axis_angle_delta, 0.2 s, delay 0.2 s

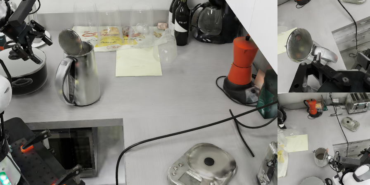R 319 225 285, 54 -39 -75, -77 -59 -25, 88. Camera -119 -788 911, 51 62 -60, 77 -64 0

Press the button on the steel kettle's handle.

done
